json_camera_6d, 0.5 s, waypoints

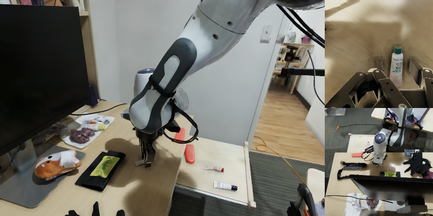R -61 194 739, -5 89 46, 32 45 -83, 46. Camera 526, 5 -89 -46
{"arm": {"position": [-0.061, 0.194, 0.739], "rotation": [0.945, -0.108, 0.310, 0.324, 0.449, -0.833], "gripper": 0.046}}

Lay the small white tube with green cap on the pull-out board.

{"arm": {"position": [-0.060, 0.193, 0.738], "rotation": [0.944, -0.112, 0.310, 0.327, 0.446, -0.834], "gripper": 0.046}}
